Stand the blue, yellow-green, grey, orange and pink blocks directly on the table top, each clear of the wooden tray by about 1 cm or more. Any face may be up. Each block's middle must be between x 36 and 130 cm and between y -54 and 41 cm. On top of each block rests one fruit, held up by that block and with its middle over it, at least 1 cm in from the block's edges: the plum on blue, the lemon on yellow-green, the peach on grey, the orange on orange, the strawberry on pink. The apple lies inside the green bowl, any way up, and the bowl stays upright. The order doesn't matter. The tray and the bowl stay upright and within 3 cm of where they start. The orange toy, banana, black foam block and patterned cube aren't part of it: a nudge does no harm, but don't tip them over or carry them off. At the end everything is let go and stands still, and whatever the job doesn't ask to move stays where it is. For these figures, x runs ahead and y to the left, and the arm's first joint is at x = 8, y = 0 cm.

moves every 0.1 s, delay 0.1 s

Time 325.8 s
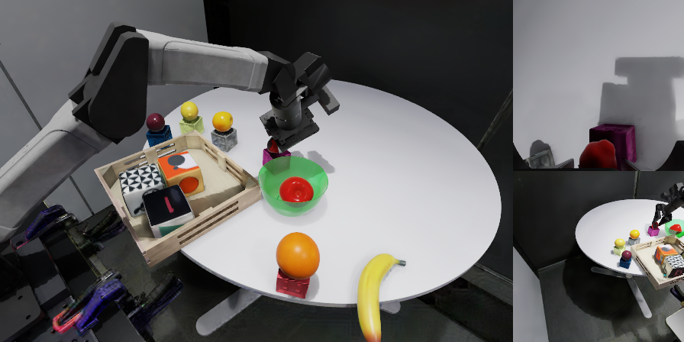C541 R512601393518579558548545425053

R500449489504502493500
R500450487504503493500
R500455485503503494500
R499461484503503495500
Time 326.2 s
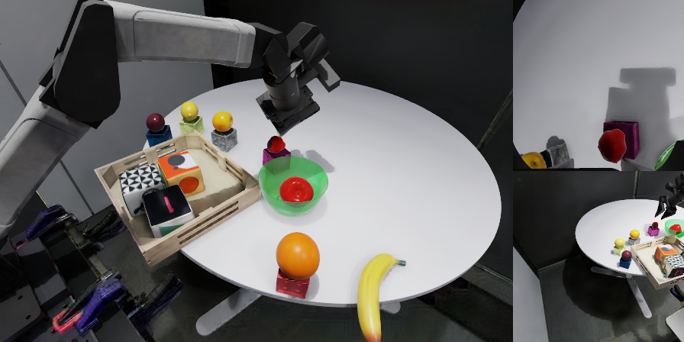C541 R512586391523576561550545426053

R500475487502502497500
R499487490
R499496492
R498500494
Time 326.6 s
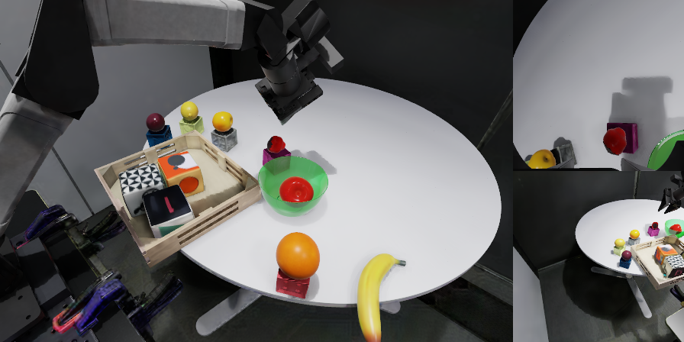C541 R512578389527573563551544426053

R498500494
R498500494
R498498495
R500495497
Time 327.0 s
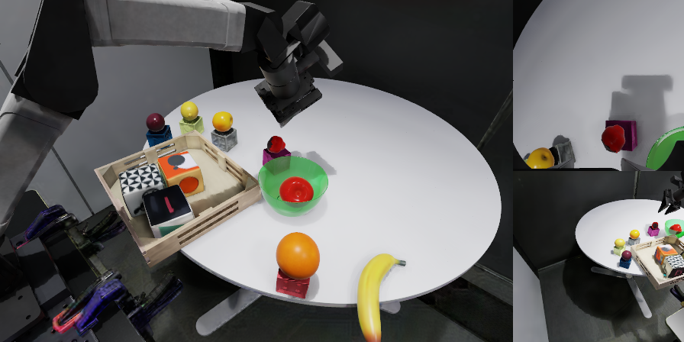C541 R512580388526574562550544426053

R501492499
R501493501
R500496501
hold
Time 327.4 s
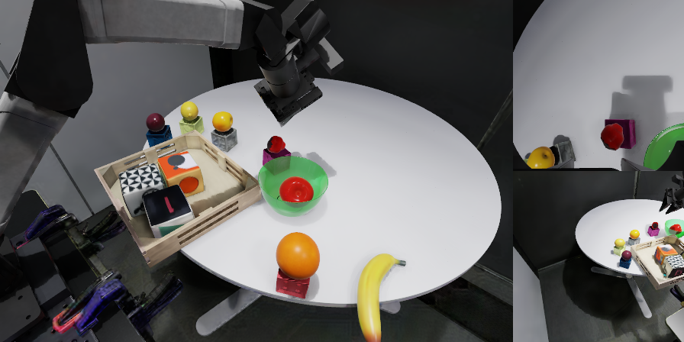C541 R512578388527574562550544426053

R500502501
R500502501
R500502501
R500502501
R500502501
R500502501
R500502501
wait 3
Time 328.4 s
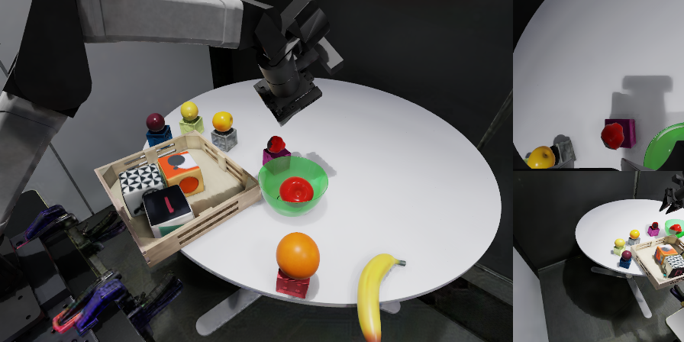C541 R511578387527574562550544426053

hold
hold
hold
hold
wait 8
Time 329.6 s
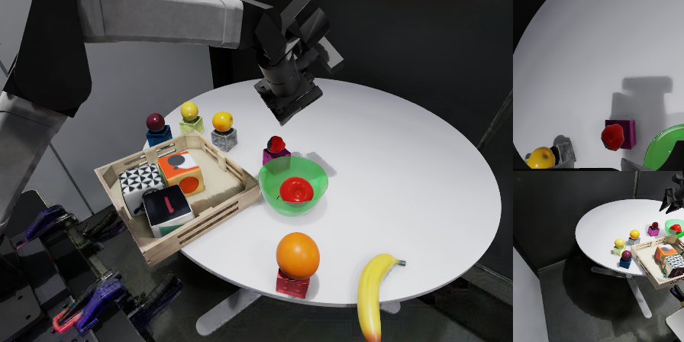C541 R512578388527573562550544426053

hold
hold
hold
hold
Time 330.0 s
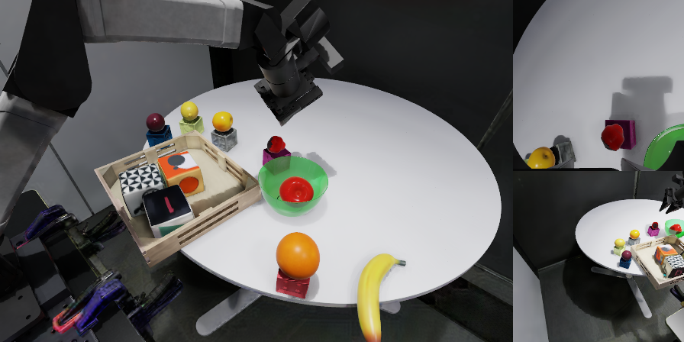C541 R512578388527573562550544426053

done
